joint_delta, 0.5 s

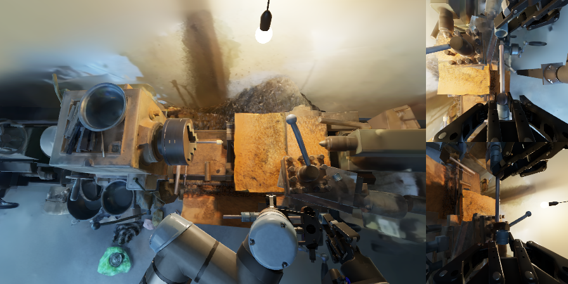R joints -107 -61 -128 -33 112 -97, 402 -404 382, 77 17 -62, 64 -8 77, 29. L joints -125 -108 -62 -97 83 59, 420 -252 384, -2 -13 -99, -100 9 0, 25. Camera 506 -167 1050, 24 11 -97, -7 -99 -13

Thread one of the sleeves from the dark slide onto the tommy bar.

R504502476527505519471 L500500500500500500476
